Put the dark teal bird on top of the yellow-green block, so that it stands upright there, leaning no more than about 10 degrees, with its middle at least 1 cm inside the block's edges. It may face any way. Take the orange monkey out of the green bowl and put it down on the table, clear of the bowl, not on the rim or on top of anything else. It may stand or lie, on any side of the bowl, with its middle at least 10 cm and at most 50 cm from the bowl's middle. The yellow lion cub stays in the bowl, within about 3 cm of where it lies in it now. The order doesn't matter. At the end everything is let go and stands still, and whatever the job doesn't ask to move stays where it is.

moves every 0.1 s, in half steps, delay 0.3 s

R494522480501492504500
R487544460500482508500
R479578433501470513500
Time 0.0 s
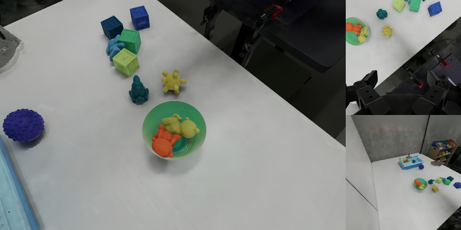C563 R522526367500600499501501600085

R472604411502460517500
R468624395504454519494
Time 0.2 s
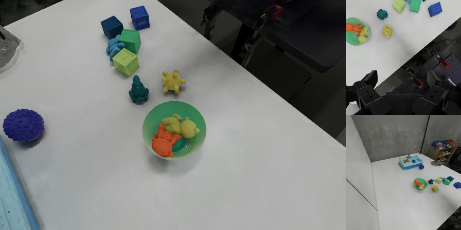C563 R521526366499600498500502600085

R466634385503450521494
R467640381505446522492
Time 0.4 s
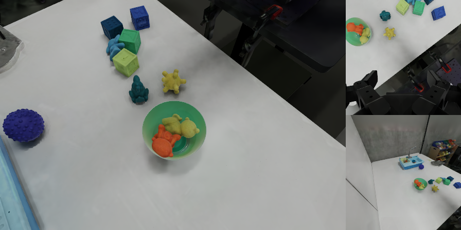C563 R519531362496600498493501600085

R467642379505446522490
R467644379505446522494
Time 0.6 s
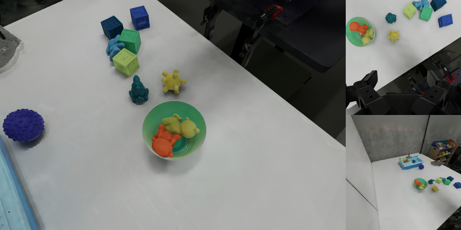C563 R517538355491600498483500599085

R468644377505446522495
R467646379505446522494
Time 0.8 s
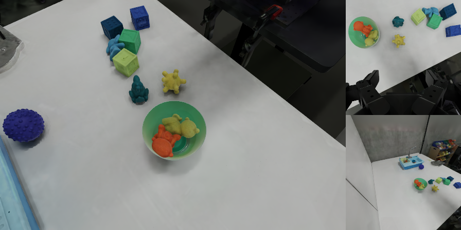C563 R514546348487599498472498596079

R469646379503446521500
R469646379503444521495
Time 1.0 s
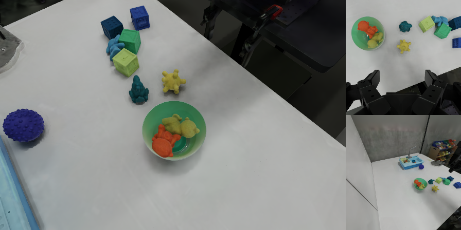C563 R512555340482598497462496592075

R469646379503444523495
R469646379505444524495
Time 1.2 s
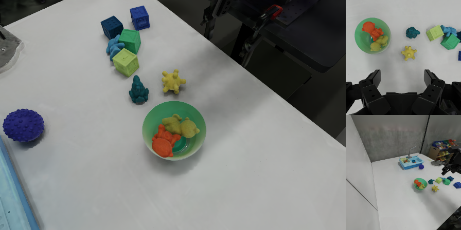C563 R509563333478597495452493587074

R467646379505446524500
R469642381505446524495
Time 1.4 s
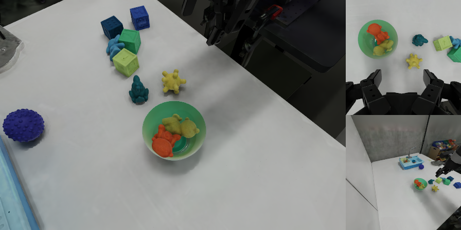C563 R507571325474596493442491581072

R466640383505448522500
R470626392504452519500
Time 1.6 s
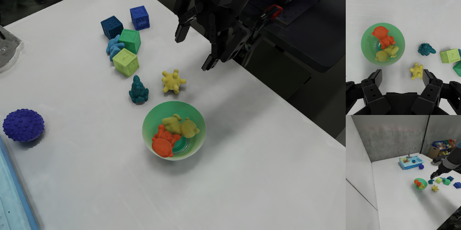C563 R505580318470595490434487574069

R474614403504456517500
R479592423503466515500
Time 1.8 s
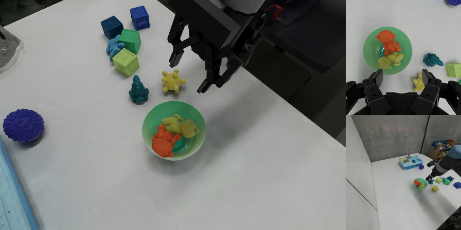C563 R503588311467593487427483566067

R484574439503472513500
R491550461502482509500
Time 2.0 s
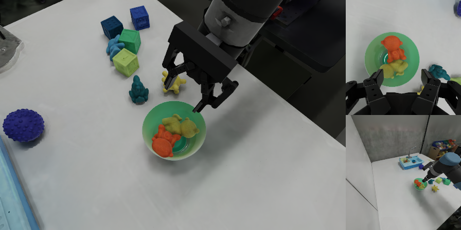C563 R501596304464592485421479558065

R495532476501488504500
R499520487501494502500
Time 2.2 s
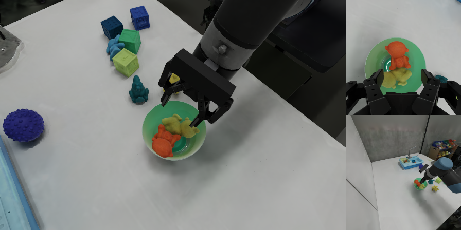C563 R499601300463591482418477552065

R501512494
R502508499
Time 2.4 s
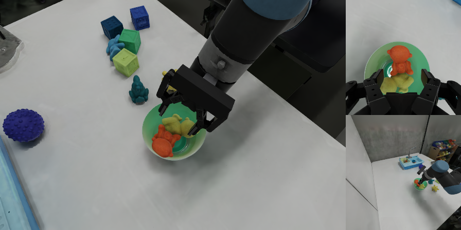C563 R499603297462590481417475549065

R502504500
hold
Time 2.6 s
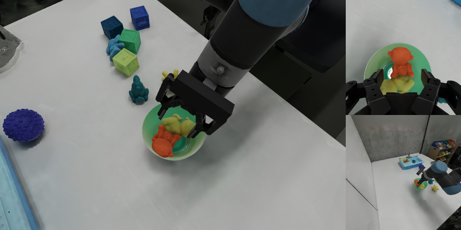C563 R499604297461590481416475549065

hold
hold
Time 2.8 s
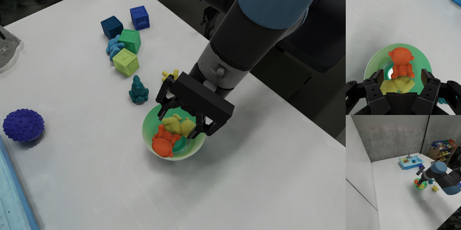C563 R499605296461590481416474548065

hold
R493524494
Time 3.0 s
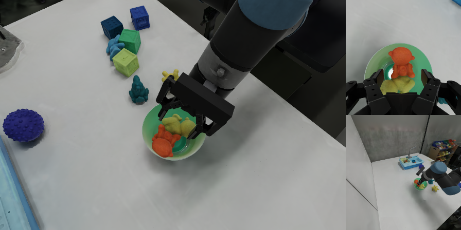C563 R499605297461590481416474548065

R486546488501502504500
R479560485
R474568481
R471568483
R469568482
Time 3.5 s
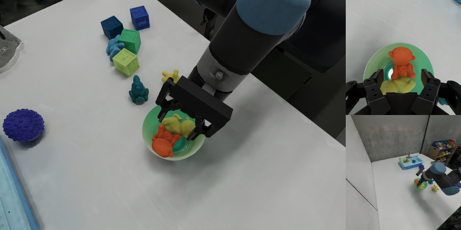C563 R498608296461590482416474548065

R473558485
R476550488
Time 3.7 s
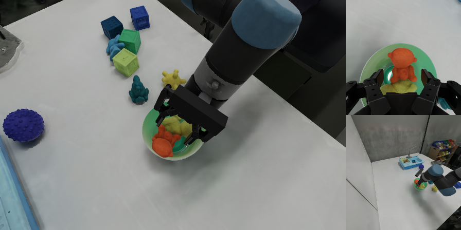C563 R496612295460590482417473548065

R481534493
R486522497
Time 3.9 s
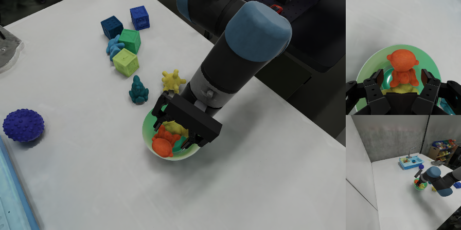C563 R495616294460590482417472548065

R490512498
R494504499
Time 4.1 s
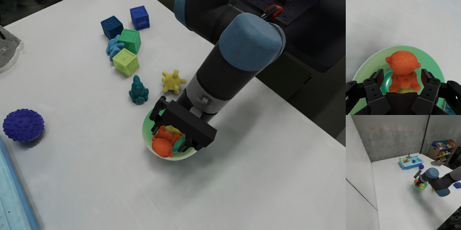C563 R494619293460590482417472548065

R496502499
hold
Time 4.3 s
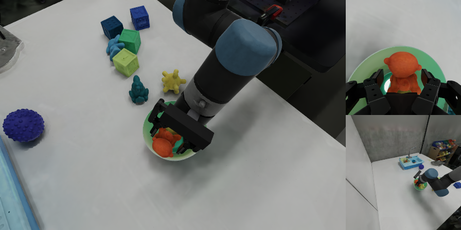C563 R493620293460590482417472548065

hold
R498500500498500500460
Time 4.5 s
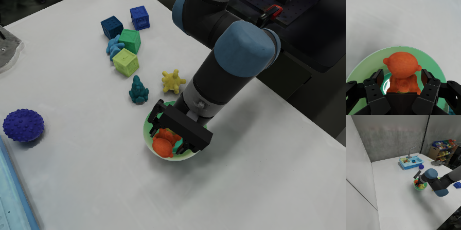C563 R493621293460590482417472548065

R498498500500500500460
R500500500500500500460
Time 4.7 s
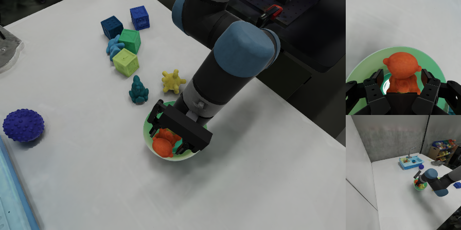C563 R493621293459590482417472549065

hold
R502500500500500500460
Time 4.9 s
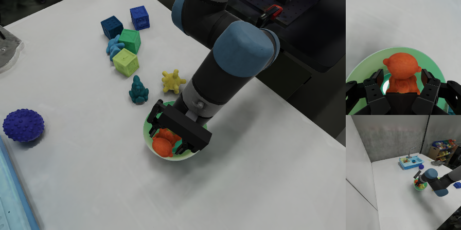C563 R492621293460590482417473549065

R502500500500500500460
R502500500500500500460
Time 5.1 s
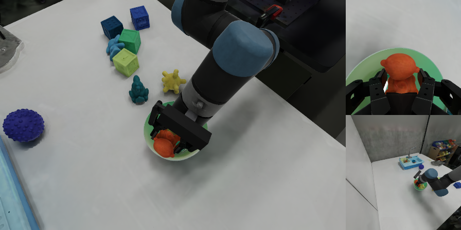C563 R492621293459590482417472549044

R502500500500500500460
hold
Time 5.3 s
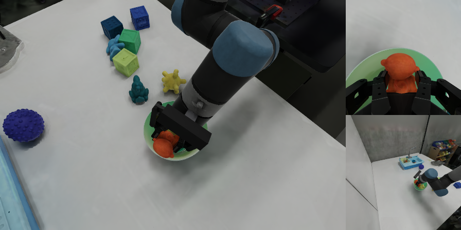C563 R492621293459590482417472549044

hold
hold
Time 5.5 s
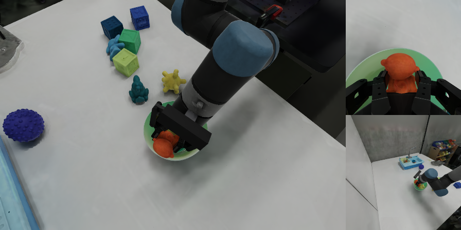C563 R492621293459589482417472549044

hold
R501484502
R501466502
R503440503
R501418502
R499384504
R495358503
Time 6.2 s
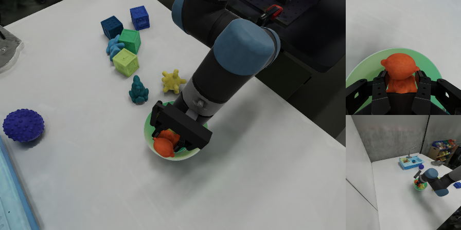C563 R493619293460590482417473549044

R469364511510494492490
R444376519520488486490
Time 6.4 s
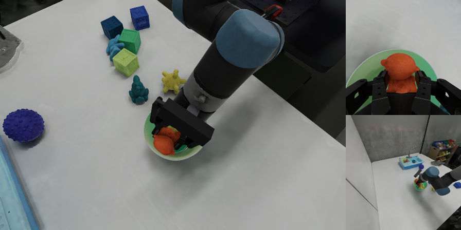C563 R493614293460590482417473549044

R407414529533480475490
R380444537544476470490
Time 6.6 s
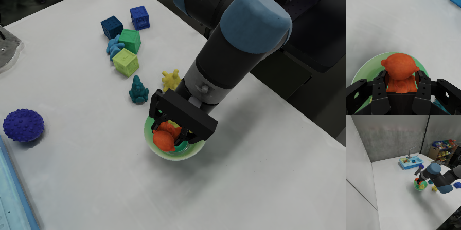C563 R493605293460590482417473548044

R358470544550472463490
R344486549555468460490
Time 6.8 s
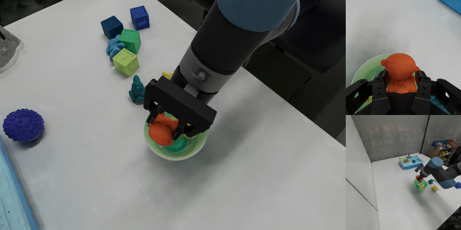C563 R489599295464592486415473545044

R344506549557468458490
R349520548560466457490
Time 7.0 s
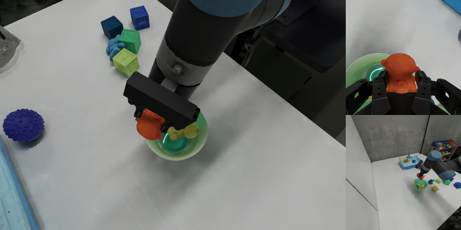C563 R482597297471595493411475538044

R368552544557468458490
R383580540553470461490
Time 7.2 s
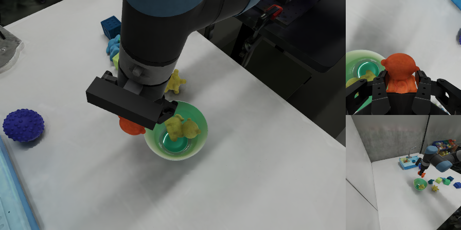C563 R472596300479598503407479529044

R417602529545474468462
R443616521538478472462
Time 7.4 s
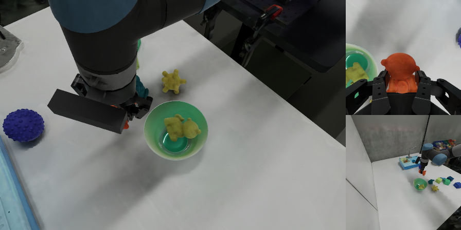C563 R464598302487598514403485520038

R466606514527484480462
R479594509520488484490
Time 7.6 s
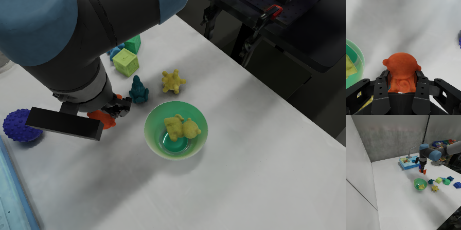C563 R457603304494597524401491512038

R488564505513492491490
R493540502508496494490
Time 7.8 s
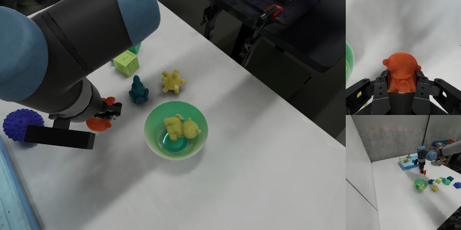C563 R454610306498595531400495508038

R496522501
R496510499
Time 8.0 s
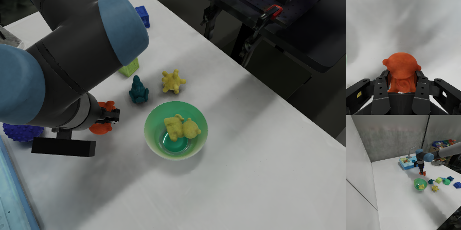C563 R454616306500594535400498505038

R496504499
hold
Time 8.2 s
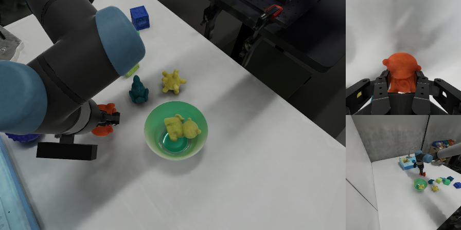C563 R453618306501593536400499505038

hold
hold
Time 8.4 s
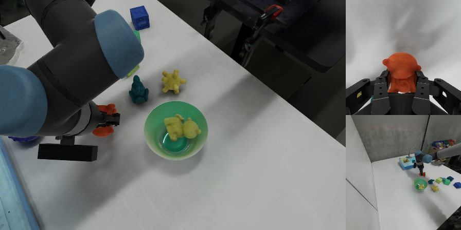C563 R453618306501593536400500505038

hold
hold
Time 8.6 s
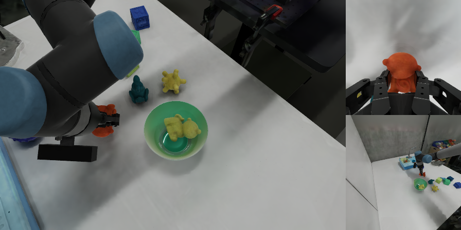C563 R453618306501593536400500505038

hold
hold
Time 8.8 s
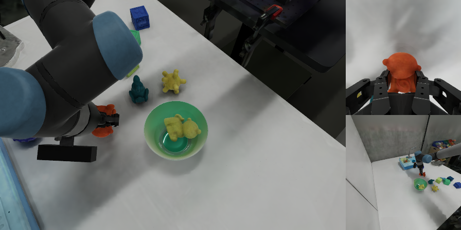C563 R453618306501593536400500504038

R502510500
R500520500
R500530500
R502538500
R502538500
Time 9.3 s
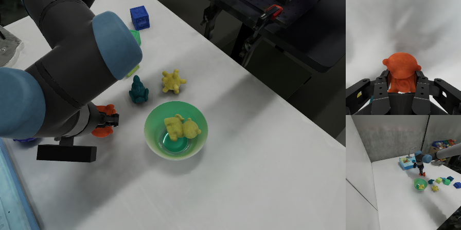C563 R453619306501593536400500504038

R502536500
R502528500500500500535
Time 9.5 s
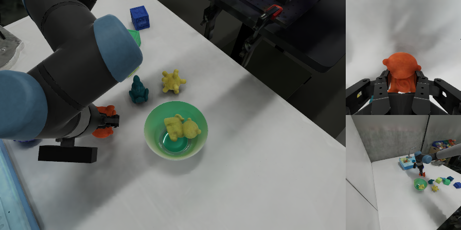C563 R453621306501593536400500504037

R501520502500500500535
R501512502500500500535
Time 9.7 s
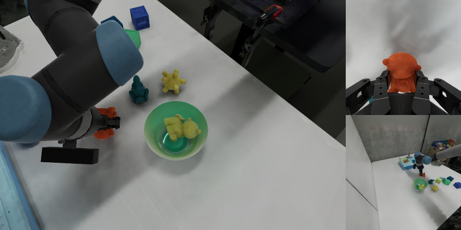C563 R453623306501593536400500504037

R501508502500500500535
R501506502500500500530
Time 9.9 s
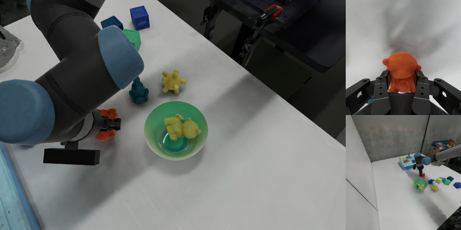C563 R453624306501593536400499504037

R502504500500500500516
R502504500
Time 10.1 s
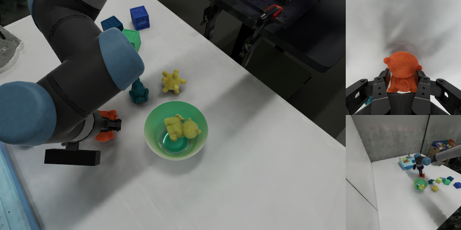C563 R453625306501593536400499504056

hold
hold
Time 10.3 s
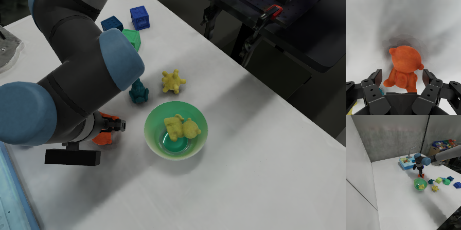C563 R453625306501593536400499504072

hold
hold
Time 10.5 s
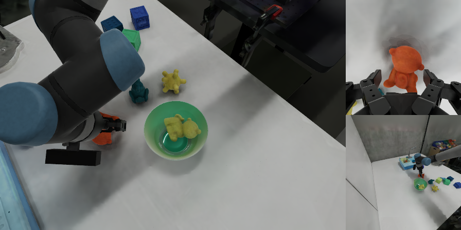C563 R453625306501593536400499504072

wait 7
R500472490
R499446479
R508404485494496501504
R514368495488494499500
R534370537476488498510
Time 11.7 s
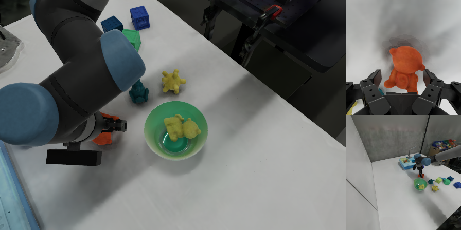C563 R453625306501593537400500504072

R553384579466482498510
R569420615457478498507
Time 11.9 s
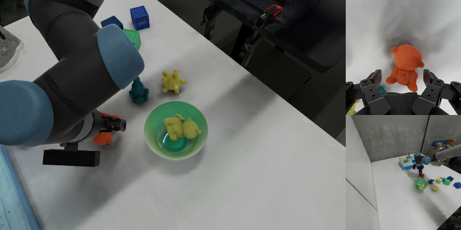C563 R454619305501593536400500504072

R578454638453476499506
R577478640455476499500
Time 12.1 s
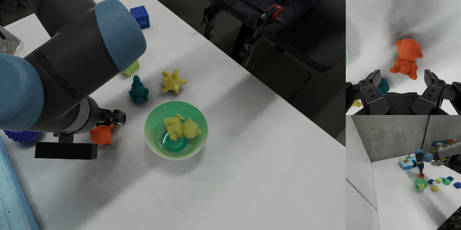C563 R456611307501595531400501501076

R574494635457478498500
R563498614465482500500
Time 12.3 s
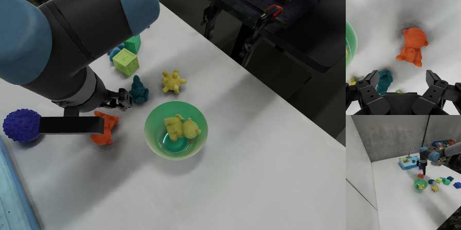C563 R460607315501597522400502496082

R552500593471486499500
R534498562479490501500
